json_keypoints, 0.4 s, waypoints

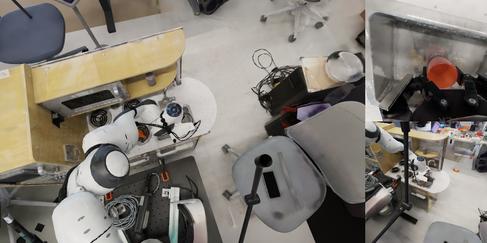R 577 -229 -28, 9 3 -100, -24 97 1, 58. Camera 254 -196 1070, 28 -8 -96, -27 -96 0
{"arm": {"points": [566.5, -233.2, 91.6, 586.8, -267.1, -28.1, 568.0, -191.8, -27.5]}}

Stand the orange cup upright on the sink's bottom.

{"arm": {"points": [573.4, -240.6, 75.3, 592.4, -269.1, -44.3, 576.3, -205.5, -44.1]}}
